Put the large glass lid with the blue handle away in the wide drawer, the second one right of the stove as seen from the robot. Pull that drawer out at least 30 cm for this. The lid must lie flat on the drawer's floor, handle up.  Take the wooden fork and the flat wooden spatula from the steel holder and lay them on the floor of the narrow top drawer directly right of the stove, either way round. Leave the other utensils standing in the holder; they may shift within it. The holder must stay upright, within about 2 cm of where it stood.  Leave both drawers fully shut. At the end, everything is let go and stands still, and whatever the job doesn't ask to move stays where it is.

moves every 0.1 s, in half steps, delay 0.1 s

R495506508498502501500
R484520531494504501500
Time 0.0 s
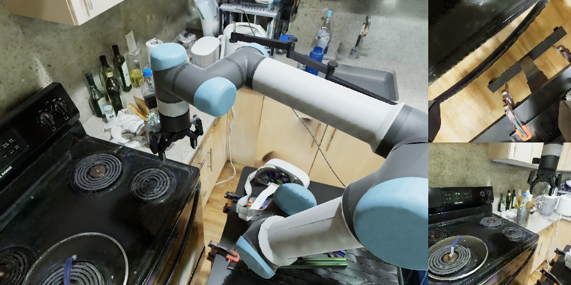C545 R480643390499600499585502553085

R467544565486510504500
R456572604476514507500
R456598639471520513500
R467620672466526518500
R487640698465530524500
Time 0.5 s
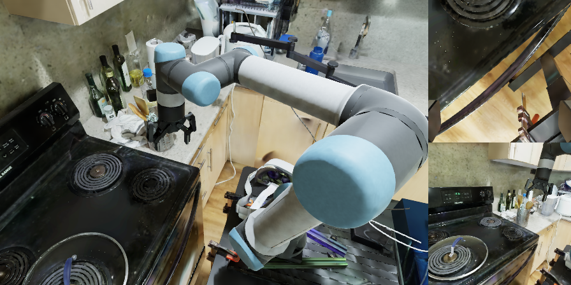C545 R472656411492599485589514543085

R512656715467534530500
R545668721469538538500
R578674717474542542500
R609676703480544545500
R630672679488546545500
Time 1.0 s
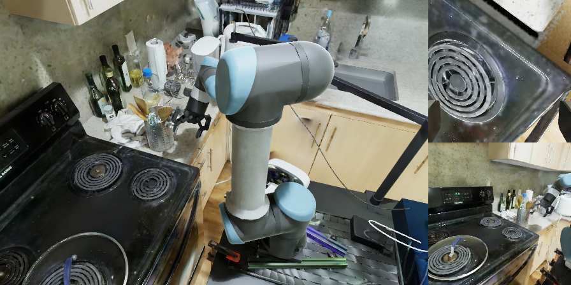C545 R479691459460587471589545511085

R644660651493546546500
R645646620497544542500
R638626592501540537500
R618604564503534528500
R592578540505528523500
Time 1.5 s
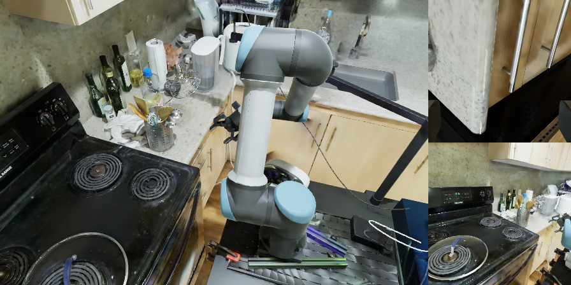C545 R510724490427567488568571482085

R558548519502518515500
R525522503500508507500
R505508497
R498504497
R498504497
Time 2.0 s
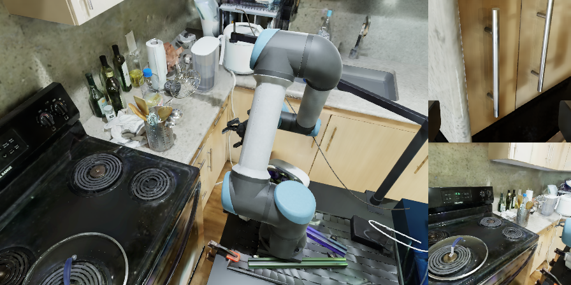C545 R520732495421561497560577477085

R498502497
R498502497
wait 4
R485512495500496504500
R450542483500486519500
R409578469499476533500
R382600457498472543500
R388598454500478542500
R420572464500486531500
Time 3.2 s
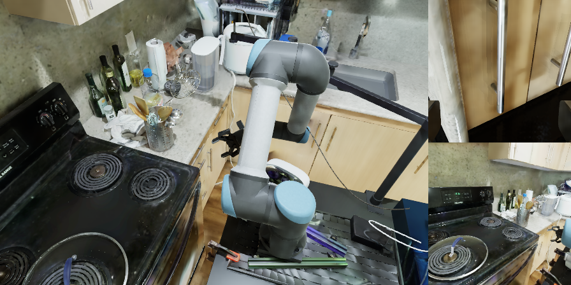C545 R504745488411544485546587483085

R464536482501494513500
R491510496
hold
hold
hold
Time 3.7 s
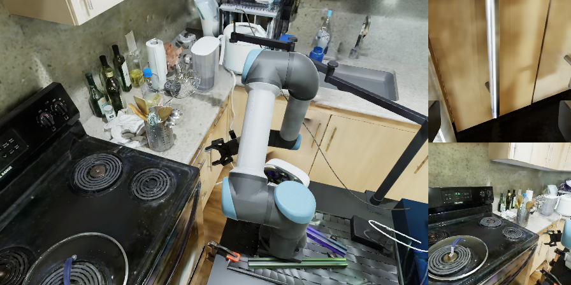C545 R496752485408535481538591485085

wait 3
R494502506502500503460
R488506507503500505460
R485510509501500506460
R483512506501500506462
R484512508501500506476
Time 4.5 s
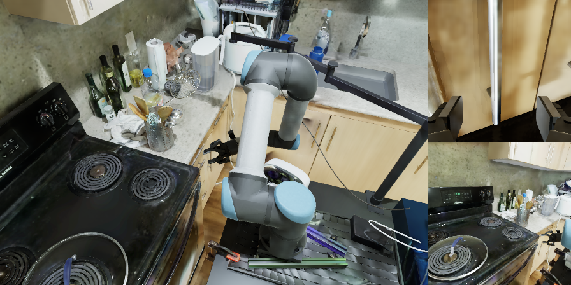C545 R495753486407533482536592487048

R483512506502500508489
R483512506501500506500
R483514506501500506500
R483514506501500506500
R483514506502500508500
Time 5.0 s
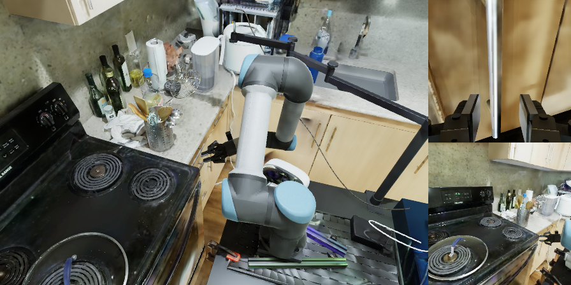C545 R491756488406529482531594488030

R482510504
R482508504
R484508505
R484510505
R484510505
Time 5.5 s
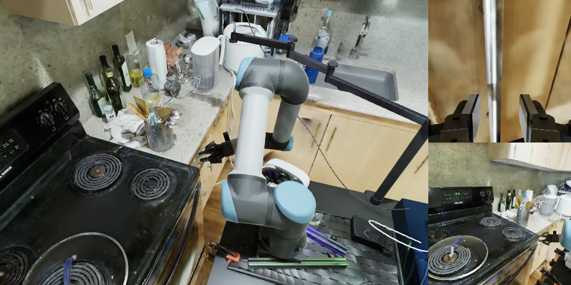C545 R487757489405527482529595490030

R482508504
R483508503
R483508503
R496506500493500485500
R507504496487502471500
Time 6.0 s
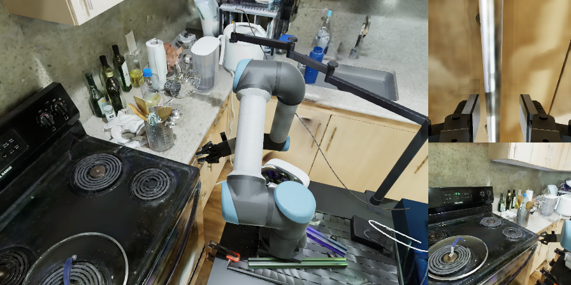C545 R484758491405527482529595489030

R521500492484502458500
R523496491484500458500
R525494492484500458500
R527494491484500458500
R530494489486500462500
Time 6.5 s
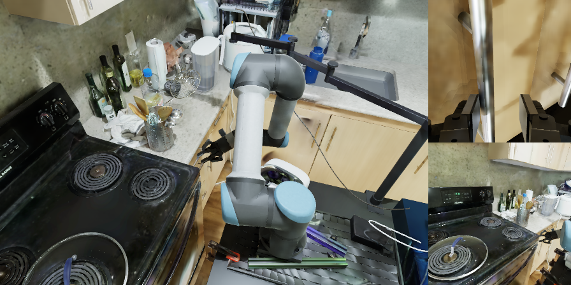C545 R488758489417552478556580479030

R532496487486500466500
R530496489490500471500
R530498489492500479500
R532498487495500484500
R534500486494500487500
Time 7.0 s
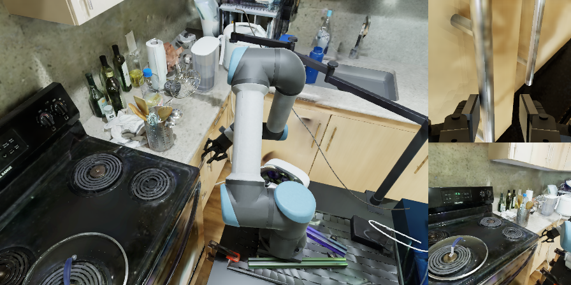C545 R494757487431567473572564473030

R536500485493500485500
R537500487493500485500
R538498486493500485500
R532500487495500489500
R532500487497500490500
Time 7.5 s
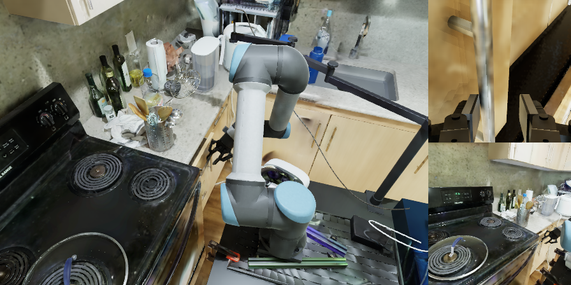C545 R501757484438572470578555471030

R532500487498502492500
R537498487497502490500
R537498487497502490500
R537498487497500490500
R537498487495500491500
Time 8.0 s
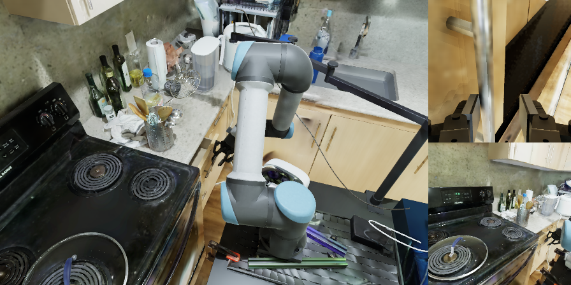C545 R508757481443576468582549469030

R530498489496500493500
R530500489
R532500487
R537500487
R537498487
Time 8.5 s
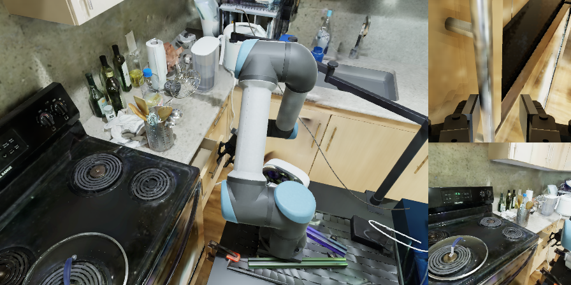C545 R514757479445577467583546469030

R537498487
R537498487
R530500489
R530500489
R532498490
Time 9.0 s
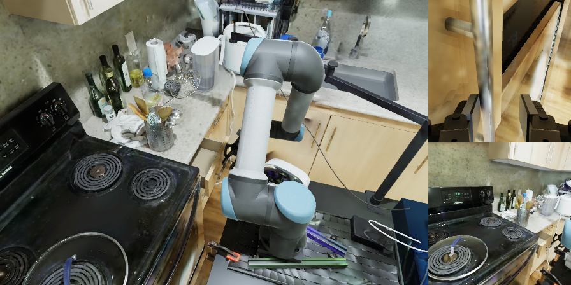C545 R521757476445577467583545469030

R537498487
R537498487
R537500487
R535498488
R530498489
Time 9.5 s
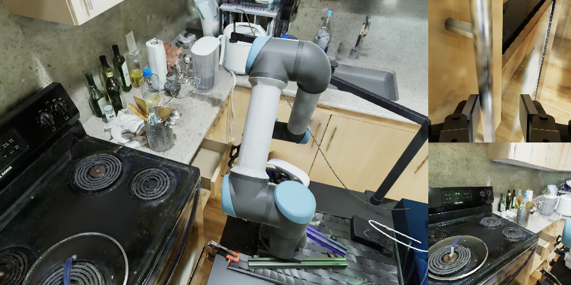C545 R527757474445577467583545469030

R530498489
R532500487
R537500487
R537498487
R537498487
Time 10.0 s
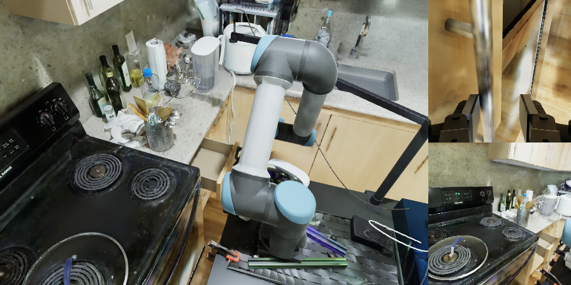C545 R534757472445577467583545469030

R535498488
R530498489
R530498489
R532498487
R535500488
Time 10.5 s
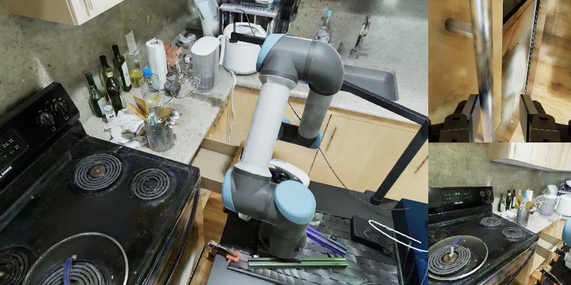C545 R540757469446577467583545469030

R535500488
R537498487
R536498485
R530498489
R519488493
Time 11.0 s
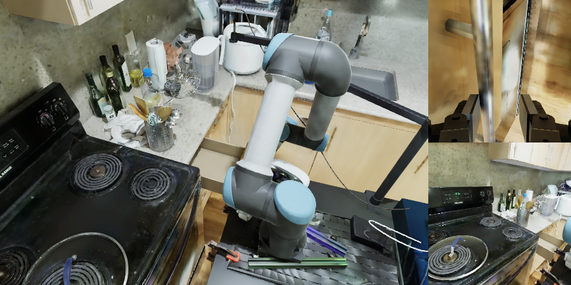C545 R547757467446577467583545469030

R510474497
R503464498
R502464499
R502466499502502499500
R502466499
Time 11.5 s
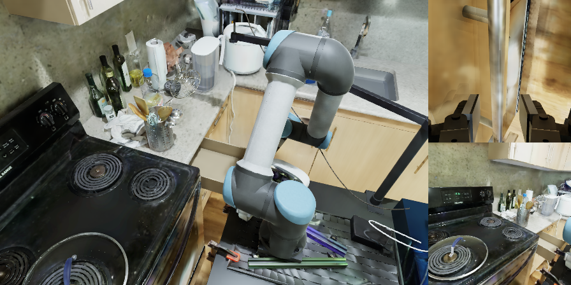C545 R549751466446577467583545469030

R502472499
R502470499
R502470499
R502464499
R502466499
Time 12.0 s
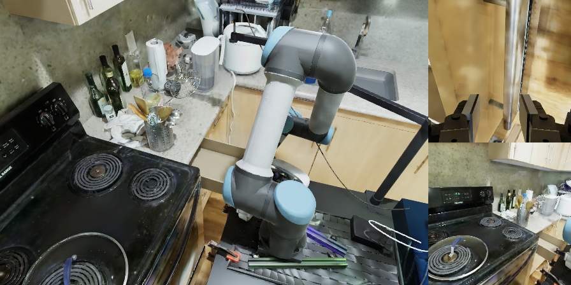C545 R549745466446578468583545468030

R502464499
R502464499502502499500
R502470499
R502484499
R502494499
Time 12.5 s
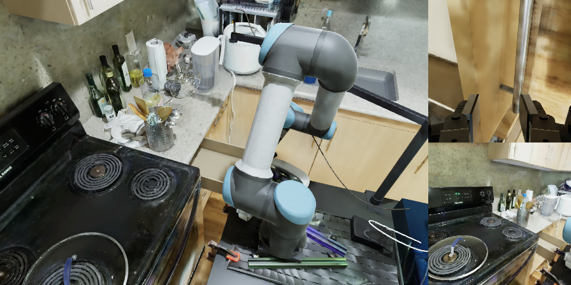C545 R549738466446578468584545469030

hold
hold
R498496504504494500500
R484486517514478496500
R464468536527454491500
R437446557541430487500
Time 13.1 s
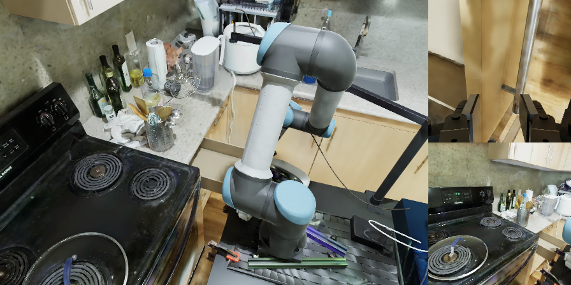C545 R547736468450580468586545477030

R409422574552408482500
R378396581560392483500
R346370577566382481500
R317346564567376483500
R294326543568376482500
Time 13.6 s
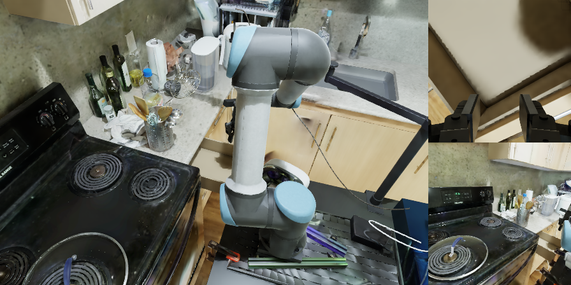C545 R522716483482597481576526560030

R284312519567380483500
R287308489563390485500
R303316465555402487500
R334336451548418490500
R375370452537440492500
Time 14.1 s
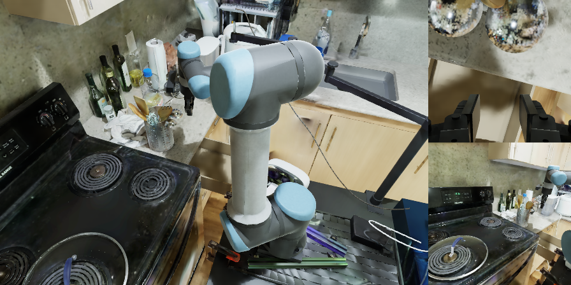C545 R476675483494598521501479598030

R424416464526462496500
R466460483511484498500
R491488496
R498496501
hold
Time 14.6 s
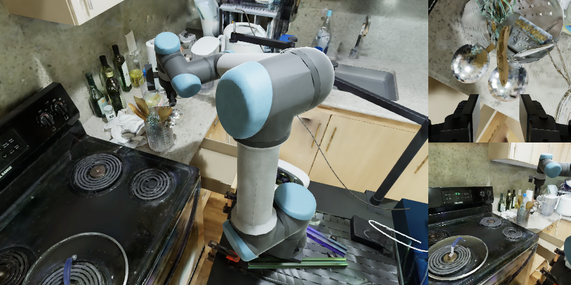C545 R463661478491594533479466592030

hold
R497504502501502497500
R494520506499506487500
R490538511501512474500
R483554515502516461500
R477558516507518454500
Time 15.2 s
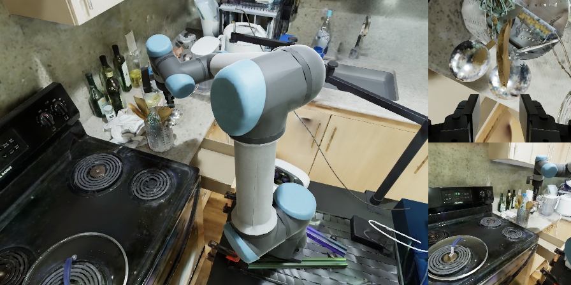C545 R462665479502594533480468593030

R471556513510516452500
R468546510515512456500
R469536507516508465500
R477524505512504477500
R488512503504502488500
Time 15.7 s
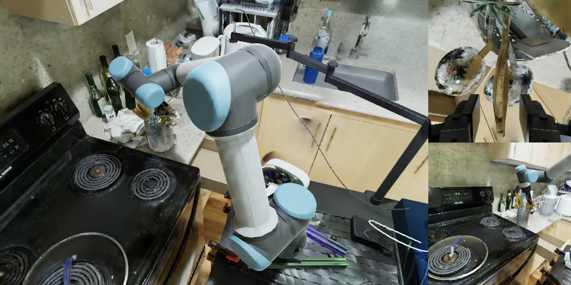C545 R456675482535585540479465591030

R496506500
hold
R499504498
R499504498
hold
hold
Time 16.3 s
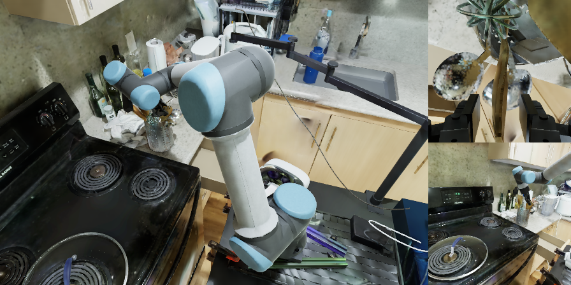C545 R455676482538583541478465591030

hold
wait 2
R500500500500500500470
R500498500500500500470
R500498500500500500472
R500498500500500500487
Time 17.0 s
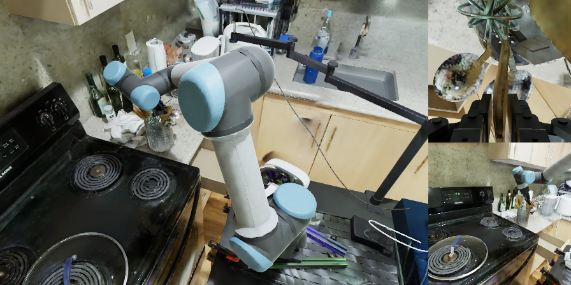C545 R455676482538583541478465591011

R501498502501500502492
R501498502501500502492
R504476495500498500492
R517416478502496499492
R539338453503490498492
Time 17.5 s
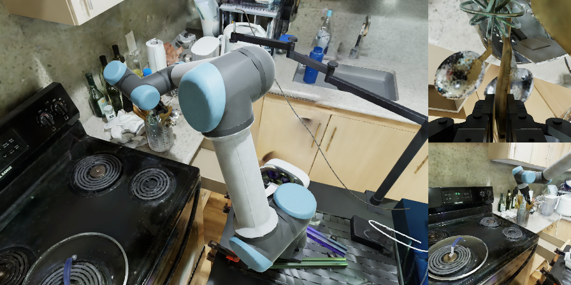C545 R455674481538583541477465591008

R564272424505488497492
R589244397504484495492
R609244375506484494492
R618276370506484494492
R608324385505488497492
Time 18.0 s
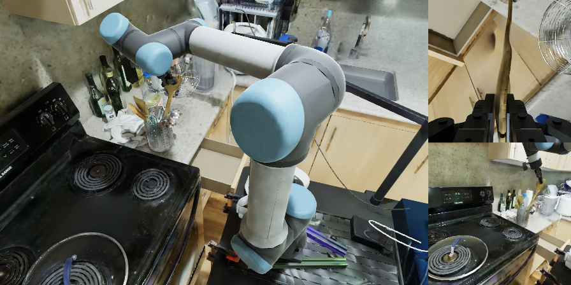C545 R473625461537580547467464587008

R576390421503492498492
R535450462
R510486489
R502496499
hold
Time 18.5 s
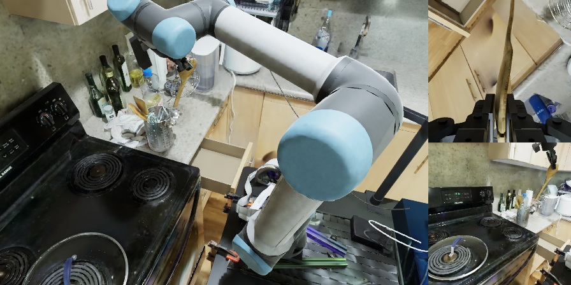C545 R485606448536579550462463585008

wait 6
R501510506498502501492
R509540523491506501492
R524584547479512501492
R542632568468518501492
R560670580458524504492
R581700584451530509492
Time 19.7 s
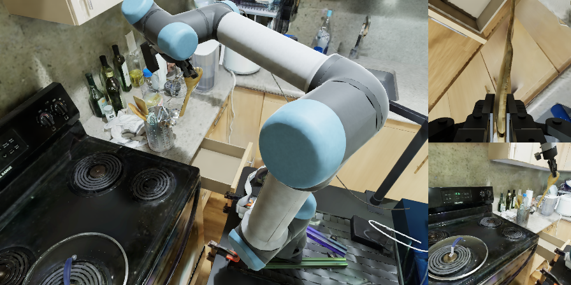C545 R490622457538585537470474592008

R603720578448534515492
R620730567446538523492
R632734548446542530492
R636726527447544537492
R631712504455546541492
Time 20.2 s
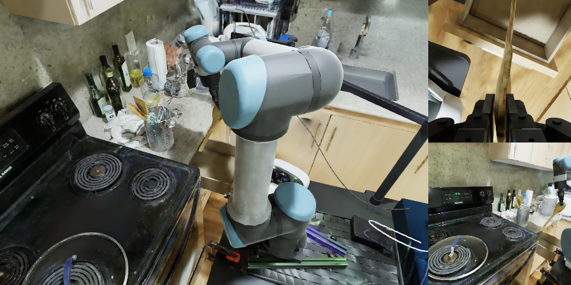C545 R515670472527596490498510599008

R622694489463546546492
R605670476470548546492
R589644469474544546492
R571618466481542542492
R554590470489534535492
